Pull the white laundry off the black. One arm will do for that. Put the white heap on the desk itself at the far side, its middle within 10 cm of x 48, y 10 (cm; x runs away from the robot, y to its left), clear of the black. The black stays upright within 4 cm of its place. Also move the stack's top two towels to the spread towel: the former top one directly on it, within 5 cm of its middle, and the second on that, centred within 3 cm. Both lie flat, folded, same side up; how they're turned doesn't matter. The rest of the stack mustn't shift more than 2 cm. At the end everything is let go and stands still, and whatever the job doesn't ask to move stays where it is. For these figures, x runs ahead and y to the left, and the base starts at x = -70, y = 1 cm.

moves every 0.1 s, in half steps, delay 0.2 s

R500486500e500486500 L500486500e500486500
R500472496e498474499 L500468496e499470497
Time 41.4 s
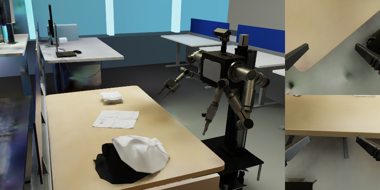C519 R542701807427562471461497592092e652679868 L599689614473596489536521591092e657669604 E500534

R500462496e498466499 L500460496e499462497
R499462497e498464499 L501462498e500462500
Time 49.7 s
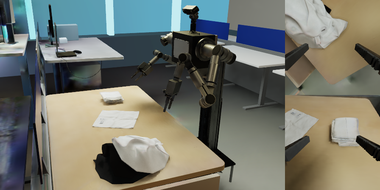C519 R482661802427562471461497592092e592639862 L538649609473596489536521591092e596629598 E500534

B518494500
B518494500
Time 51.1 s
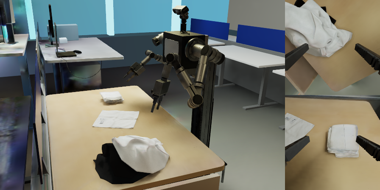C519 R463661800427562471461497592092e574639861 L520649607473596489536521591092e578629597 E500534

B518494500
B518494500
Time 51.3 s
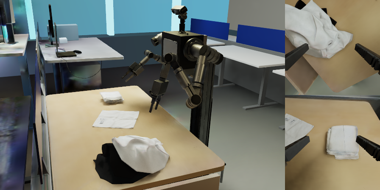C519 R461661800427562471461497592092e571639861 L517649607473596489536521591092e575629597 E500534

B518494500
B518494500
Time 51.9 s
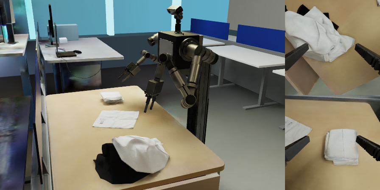C519 R454661799427562471461497592092e564639860 L511649606473596489536521591092e569629596 E500534

hold
hold
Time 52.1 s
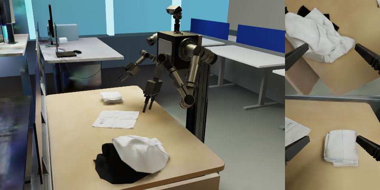C519 R453661799427562471461497592092e563639860 L509649606473596489536521591092e567629596 E500534

hold
E500581
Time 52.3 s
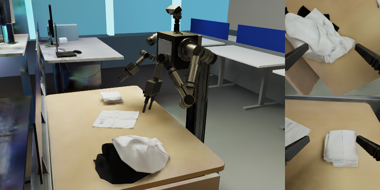C519 R453661799427562471461497592092e563639860 L509649606473596489536521591092e567629596 E500534

E500581
E500540
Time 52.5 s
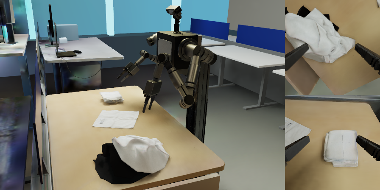C519 R453661799427562471461497592092e563639860 L509649606473596489536521591092e567629596 E500541

E500506
hold
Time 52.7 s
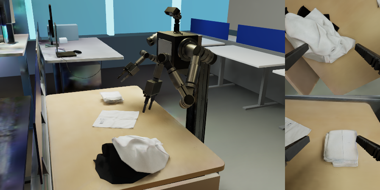C519 R453661799427562471461497592092e563639860 L509649606473596489536521591092e567629596 E500549

hold
L499504493503490503500
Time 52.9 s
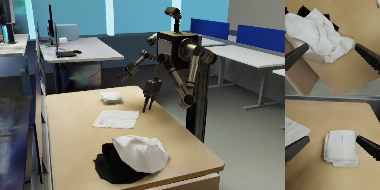C519 R453661799427562471461497592092e563639860 L509649606473596489536521591092e567629596 E500550

L498508488504480506500
L501516477511458511500
L501522466516440515500
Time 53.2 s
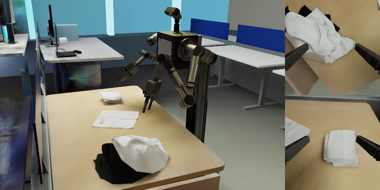C519 R453661799427562471461497592092e563639860 L509650605472595488529520594092e568631597 E500550

L503528460517432517500
L503530460517428517500
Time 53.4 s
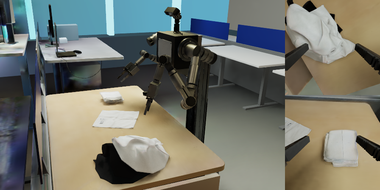C519 R453661799427562471462497592092e563639860 L509652601469594487506516599092e571634599 E500550

L504530458517428517500
L502528458519428518500
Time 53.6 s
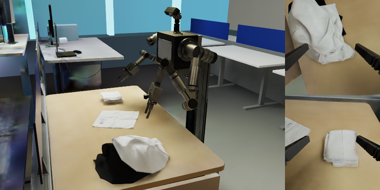C519 R453661799427562471462497592092e563639860 L509654598467593485485511598092e574637602 E500550

L501528460519428518500
L501528460517428517500
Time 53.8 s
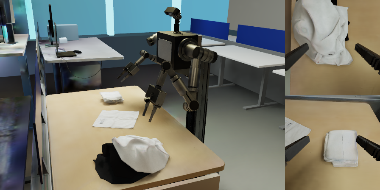C519 R453661799427562471462497592092e563639860 L509658592465592481453500588092e576642607 E500550

L504530458517428517500
L502528458518428520500
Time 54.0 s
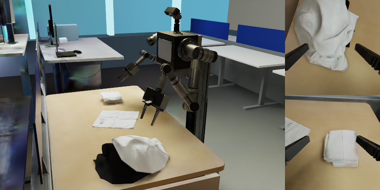C519 R453661799427562471462497592092e563639860 L509660588464591477431491572092e577645612 E500550

L502522468514446514500
L502516479509462510500
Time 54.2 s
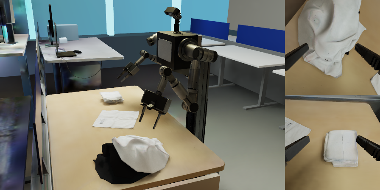C519 R453661799427562471462497592092e563639860 L509663584464590474418483555092e577647616 E500550

L499508491504480506500
hold
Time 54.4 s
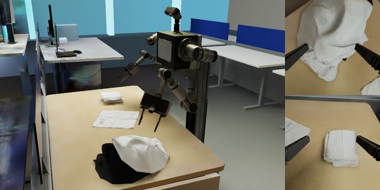C519 R453661799427562471462497592092e563639860 L509665581465589472411477539092e577649620 E500550

hold
hold
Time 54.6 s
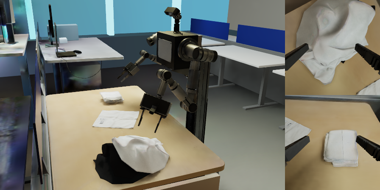C519 R453661799427562471462497592092e563639860 L509666580465589471409475534092e576649622 E500550

L497506497500500500460
L496514494500500500460
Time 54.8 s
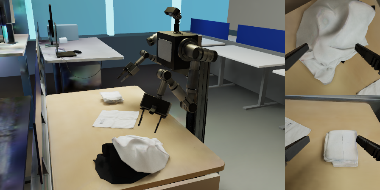C519 R453661799427562471462497592092e563639860 L509666580465589471409475534092e577649622 E500550

L494528493500500500460
L490538492500500500464
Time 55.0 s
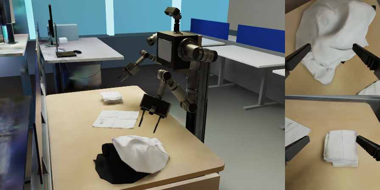C519 R453661799427562471462497592092e563639860 L509667580465589471409475534076e577649622 E500550

L491540490501500498477
L491538490501500498490
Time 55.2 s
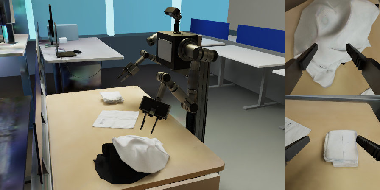C519 R453661799427562471462497592092e563639860 L508671579465589471409475534043e579650623 E500550

L492530493
L493522495
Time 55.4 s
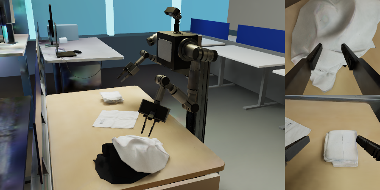C519 R453661799427562471462497592092e563639860 L507675578466589471409476533036e580651623 E500550

L493516495
L493512495
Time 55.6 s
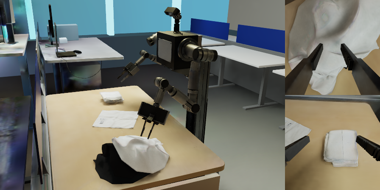C519 R453661799427562471462497592092e563639860 L506677577466589471409476533035e581651624 E500550

L497506497
hold
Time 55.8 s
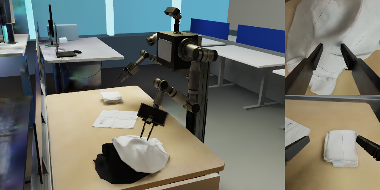C519 R453661799427562471461497592092e563639860 L505679577465589471409476534034e581651624 E500550

hold
hold
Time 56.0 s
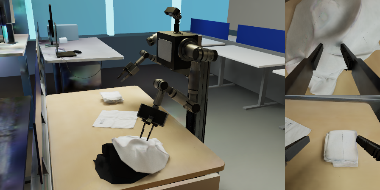C519 R453661799427562471461497592092e563639860 L505679576465589471409475534034e582651624 E500550

L500500500500500500466
L500500500500500500466
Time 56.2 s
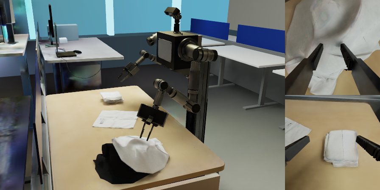C519 R453661799427562471461497592092e563639860 L505679576465589471409475534034e582651624 E500550

L503500499500500500476
L506496496500500500488
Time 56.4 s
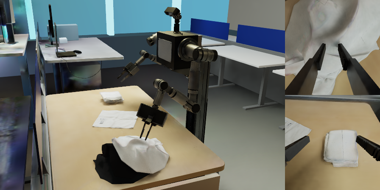C519 R453661800427562471462497592092e563639860 L504679577465589472409475534012e581651624 E500550

L502494501500500500491
L500498500500500500491
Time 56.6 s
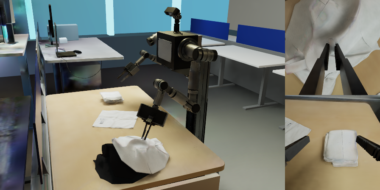C519 R453661799427562471462497592092e563639860 L505679577465589472409475534010e581651624 E500550

L500500500500500500492
hold
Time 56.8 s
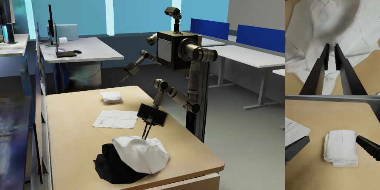C519 R453661799427562471462497592092e563639860 L505679577465589472409475533010e582651624 E500550

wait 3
L500492500
L499486502
L499472502
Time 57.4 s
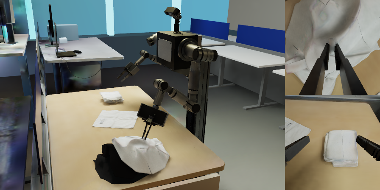C519 R453661799427562471462497592092e563639860 L505679577465589472409475533010e582651624 E500550

L497462501
L495444502
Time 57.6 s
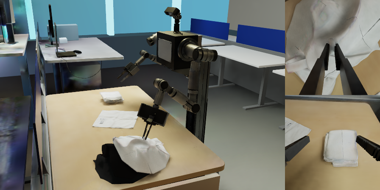C519 R453661799427562471462497592092e563639860 L506678577466590472409476533010e581651624 E500550

L495432502
L490420504
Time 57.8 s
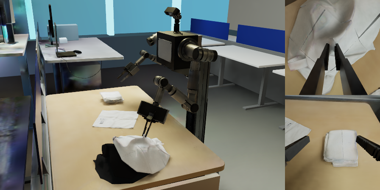C519 R453661799427562471462497592092e563639860 L506674577466590472409476533010e578650622 E500550

L487414506
L479408509497502501492
